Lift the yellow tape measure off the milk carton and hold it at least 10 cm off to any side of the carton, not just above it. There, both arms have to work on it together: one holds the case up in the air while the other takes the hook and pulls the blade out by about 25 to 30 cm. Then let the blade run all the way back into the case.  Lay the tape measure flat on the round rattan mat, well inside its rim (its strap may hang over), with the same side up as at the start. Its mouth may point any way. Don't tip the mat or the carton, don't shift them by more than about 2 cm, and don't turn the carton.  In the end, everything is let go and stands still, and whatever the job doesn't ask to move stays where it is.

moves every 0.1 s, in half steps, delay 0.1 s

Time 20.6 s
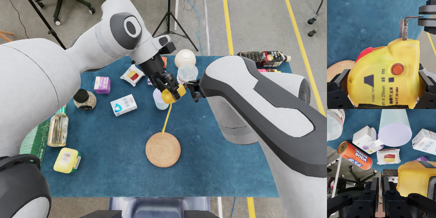C568 R523638326451572549430501428005e550541194 L508648318549571449549429449067e438560246

R497502501500506504496 L495500502
R497502501500506504496 L495500502
R497502501500506504496 L495500502
R497502501500506504496 L495500502
R497502501500506504496 L497500501
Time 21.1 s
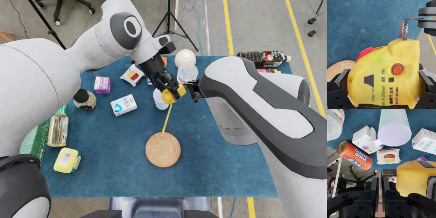C568 R523638326451572550429501429005e550541194 L508648319549571449549429449067e438560246

hold
hold
hold
R504502501
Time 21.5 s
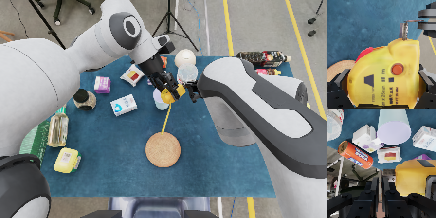C568 R522638326451571551428500431005e551541194 L508648319549571449549429450067e438560246

R504502501
hold
hold
hold
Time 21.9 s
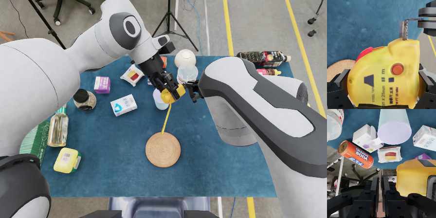C568 R523638327451571551428500431005e551541194 L508648318549571449549429450067e438560246

hold
hold
R500500500500498500514
R501500498500498500513
R507490492500498500513
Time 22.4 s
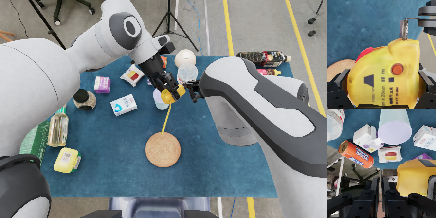C568 R523639326451571551428500431015e551541194 L508648319549571449549429450067e438560246

R511476487
R527440469 L500502483505502504490
R542410452 L496506466510502508490
R549394437 L486522420524502522490
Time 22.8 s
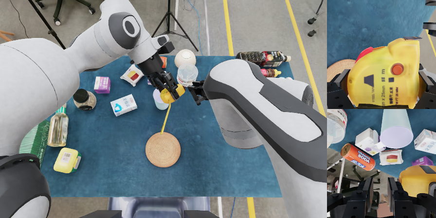C568 R527637324452571551428501430018e552541189 L507648318549571449550429450067e438558243

R551390427 L477536374536502535490
R537412435 L471556339546500543490
R524436447 L466568320549500544490
R510464468 L459594332551502545490
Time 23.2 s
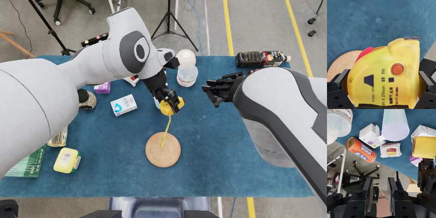C568 R535623316450569552428501430018e553543175 L506656304534586463561450439067e438551231

R501482481494500498500 L454616352551502545490
R499492491493500497500 L456638389551502545490
R498494495493500497500 L465654418551502545490
R499492497493502497500 L477646448541504533490
